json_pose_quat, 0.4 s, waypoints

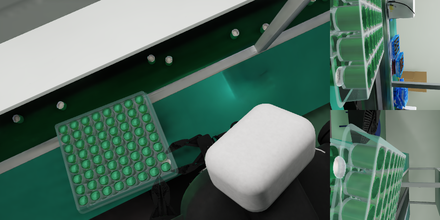R 142 121 128, 6 99 -12, 100 -6 0, 55. L 106 175 153, 94 -31 -14, -32 -95 0, 0. Camera 167 125 1129, 14 -7 -99, -43 -90 0
{"right": {"position": [0.142, 0.121, 0.128], "rotation": [0.455, -0.545, -0.513, -0.483], "gripper": 0.055}, "left": {"position": [0.106, 0.175, 0.153], "rotation": [0.106, 0.747, -0.120, 0.645], "gripper": 0.000}}

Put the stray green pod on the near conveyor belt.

{"right": {"position": [0.142, 0.131, 0.128], "rotation": [0.455, -0.546, -0.513, -0.482], "gripper": 0.054}}
